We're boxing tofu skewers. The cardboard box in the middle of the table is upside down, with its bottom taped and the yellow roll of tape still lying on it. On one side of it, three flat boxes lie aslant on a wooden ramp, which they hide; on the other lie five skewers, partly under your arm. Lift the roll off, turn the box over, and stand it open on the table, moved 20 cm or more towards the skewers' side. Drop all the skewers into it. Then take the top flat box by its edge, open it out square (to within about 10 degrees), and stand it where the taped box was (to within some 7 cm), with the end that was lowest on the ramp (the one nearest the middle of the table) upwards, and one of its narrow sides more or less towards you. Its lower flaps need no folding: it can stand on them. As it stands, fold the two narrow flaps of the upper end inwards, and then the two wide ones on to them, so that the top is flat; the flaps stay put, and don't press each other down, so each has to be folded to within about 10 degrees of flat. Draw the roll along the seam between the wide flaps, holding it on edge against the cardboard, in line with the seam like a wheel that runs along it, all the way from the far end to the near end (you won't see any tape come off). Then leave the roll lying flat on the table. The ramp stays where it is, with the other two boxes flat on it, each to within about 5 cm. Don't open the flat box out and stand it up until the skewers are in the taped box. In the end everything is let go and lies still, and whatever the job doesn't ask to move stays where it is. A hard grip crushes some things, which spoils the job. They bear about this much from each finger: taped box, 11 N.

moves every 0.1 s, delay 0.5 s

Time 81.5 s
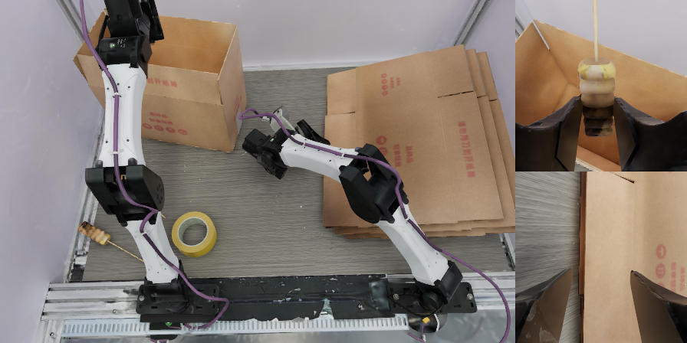C562 R535728391558542570563423494063 L428651431481533592598499521031

L499484501505500503500
L498489492503500502500
L496494484
L494498469
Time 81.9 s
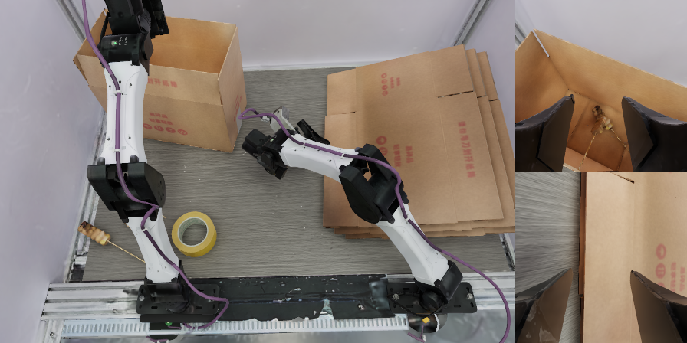C562 R535728391558542570563423494063 L428649433480529593598499521051

L491494454
L490483449504501501500
L486477447506500501500
L485481449505500501500
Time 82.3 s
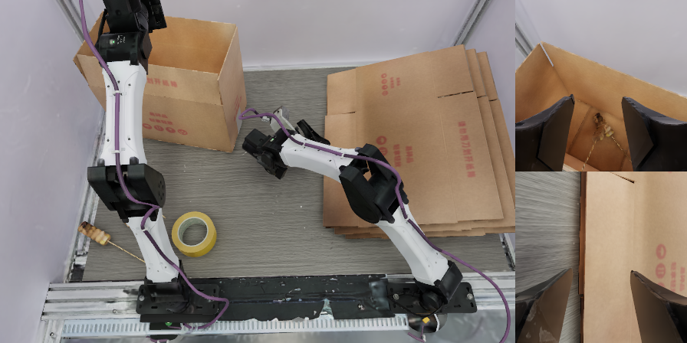C562 R535728391558542570563423494063 L428645433479525595598500522051

L487493450
L492500465
L493511467496500499500
L493519467493498498500
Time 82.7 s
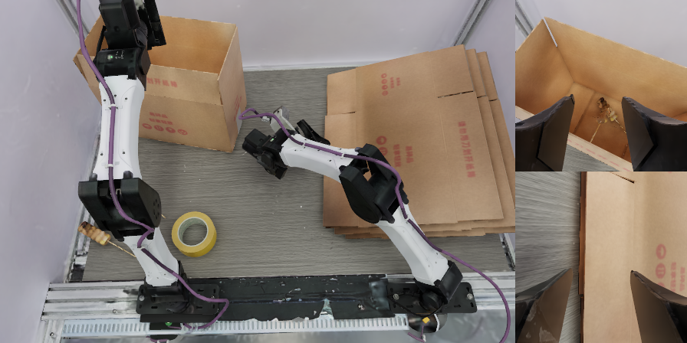C562 R535728391558542570563423494063 L427648423479528594598501522051

L492529463490497497500
L490536460487495496500
L489540459485493495500
L489545460484491494500
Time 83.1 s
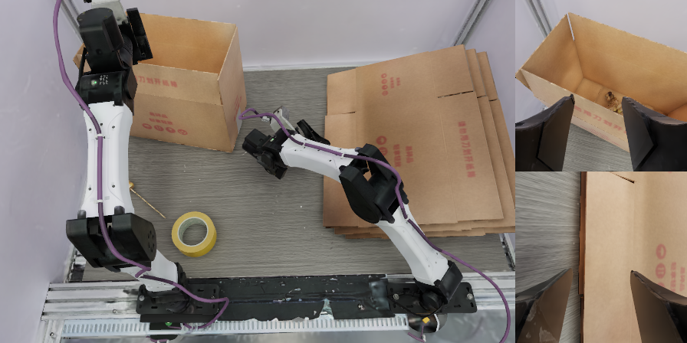C562 R535728391558542570563423494063 L423643409477524594597500524051

L491540469486492495500
L490543468485491494500
L490543466485490493500
L489548460483488492500
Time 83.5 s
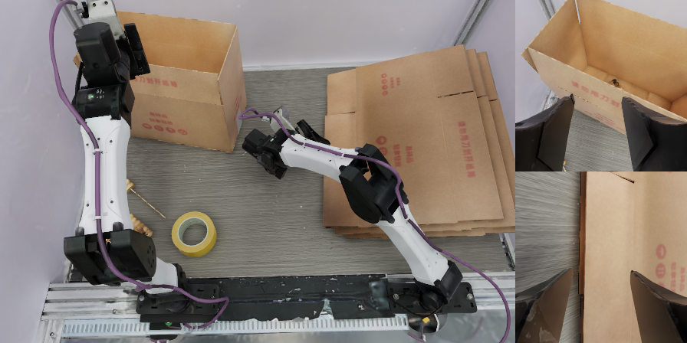C562 R535728391558542570563423494063 L421649401475530592597501526051

L491538465486490493500
L491539465486490493500
L490541463485490493500
L489549458483488491500
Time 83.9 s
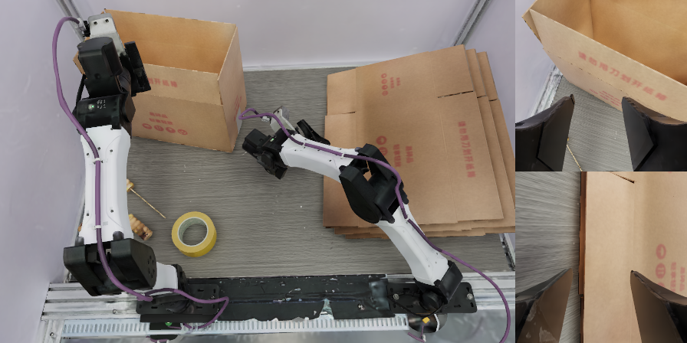C562 R535728391558542570563423494063 L420658395471540587595501531051

L491540464486490493500
L492539463486490492500
L493540462486490492500
L491546457484488490500
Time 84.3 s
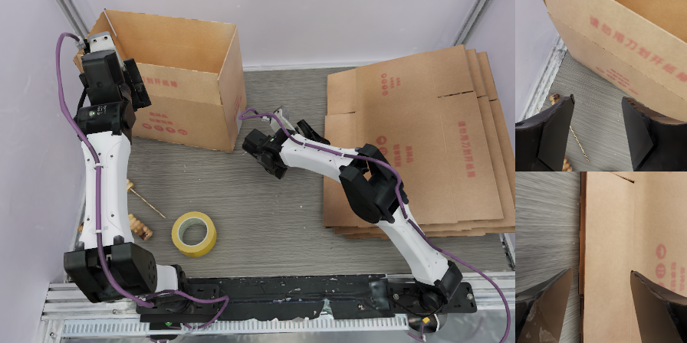C562 R535728391558542570563423494063 L418667388467551579592501538051

L494539463486490492500
L495539462486490491500
L495540461486490491500
L493546456484489489500
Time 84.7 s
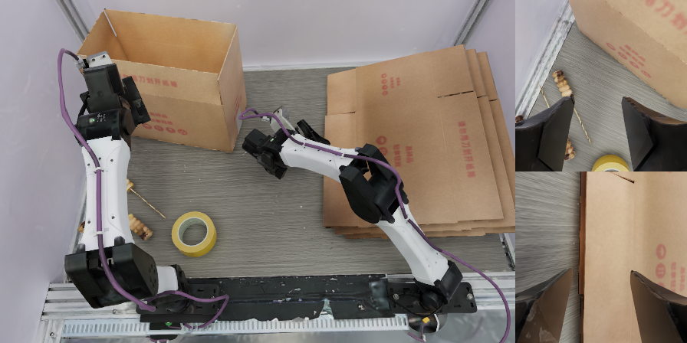C562 R535728391558542570563423494063 L415676381464561570589501545051

L496538462486491491500
L499538462487491490500
L500539462487491489500
L499547456485489487500
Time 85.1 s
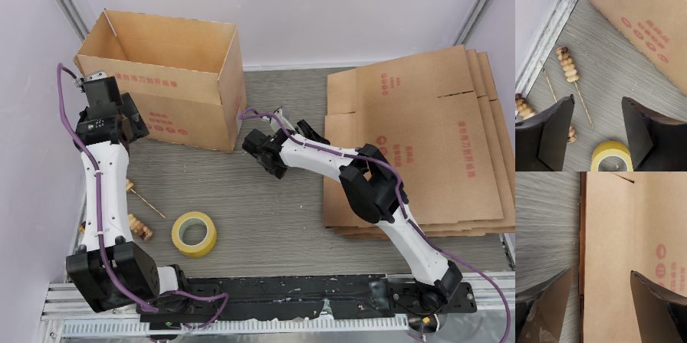C562 R535728391558542570563423494063 L413684375463569562586500551051

L500537462487491489500
L502537463487492488500
L503539463487492487500
L501547457485490485500
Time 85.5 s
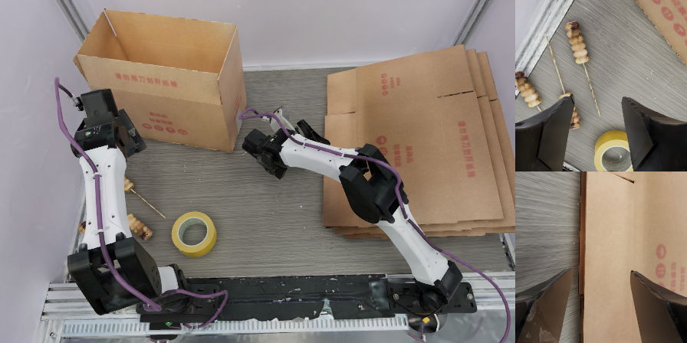C562 R535728391558542570563423494063 L410695367462577550581502559051

L503541462487492487500
L505538465487492487500
L507535468489493487500
L506535468489493487500
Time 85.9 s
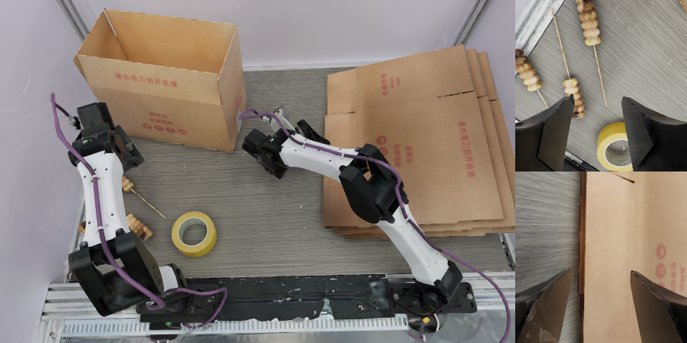C562 R535728391558542570563423494063 L407703359463584540576501565051

L507534468489493487500
L508529473490495489500
L509524477492496490500
L509521479492496491500
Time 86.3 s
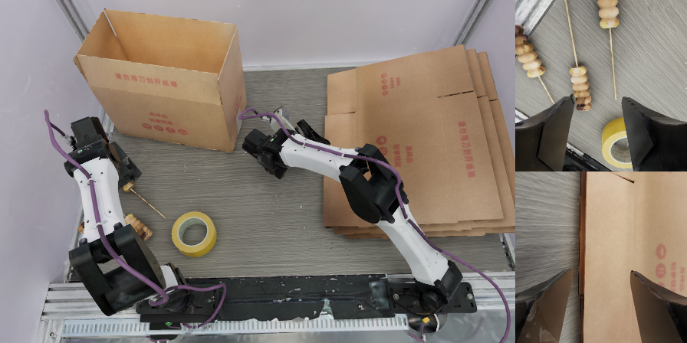C562 R535728391558542570563423494063 L405712352467589531571501571051

L508520479493496491500
L508519480493496492500
L509520479493497491500
L509520479493497492500
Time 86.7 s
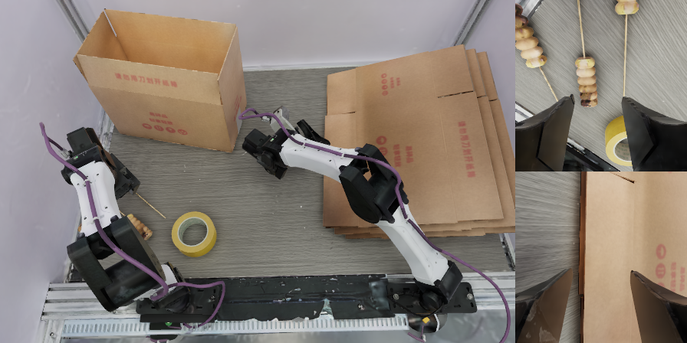C562 R535728391558542570563423494063 L404718347472593524567501574051

L509518480493497492500
L509516482494498493500
L510513484495498493500
L510512485495498493500
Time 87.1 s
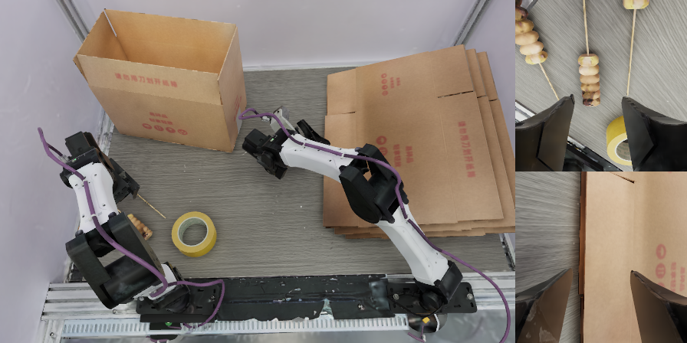C562 R535728391558542570563423494063 L404721345474594522565501576051

L510511484495499494500
L510511484494499494500
L510510486495499494500
L508506489496499496500
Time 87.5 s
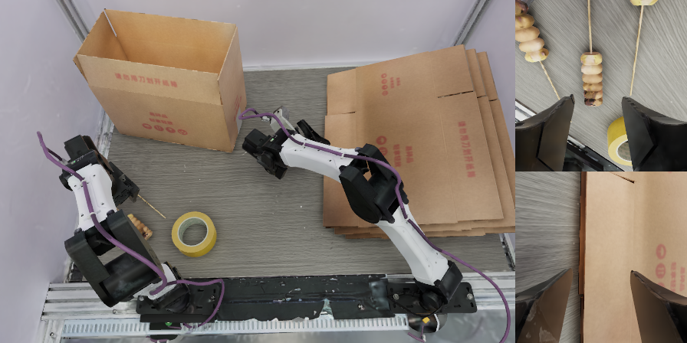C562 R535728391558542570563423494063 L403723344475595520564501577051

L506503493497499497500
L503501495
L502500498
hold
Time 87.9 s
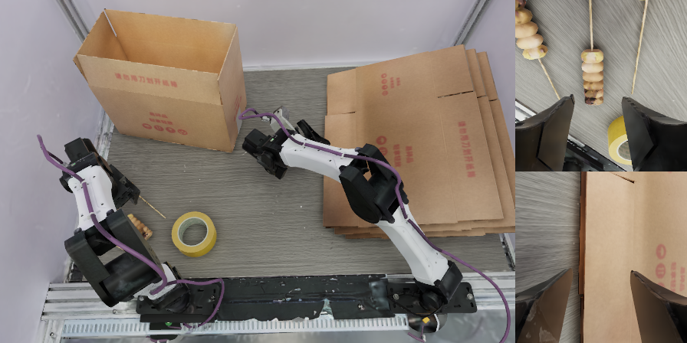C562 R535728391558542570563423494063 L404724342477596518563500577051

hold
hold
hold
L499506500
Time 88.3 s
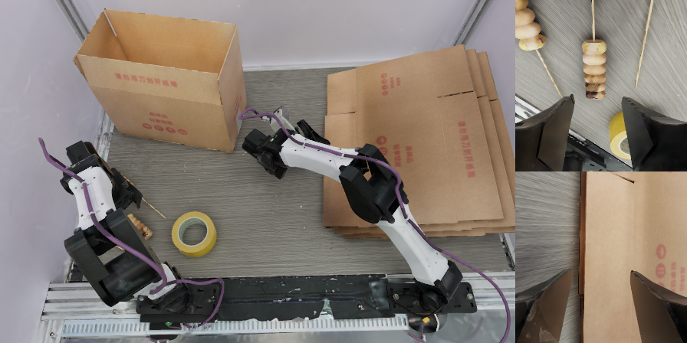C562 R535728391558542570563423494063 L406725340480597516563500578051

L499513498500501501500
L499525496
L498531496501502501500
L496527500502503502500
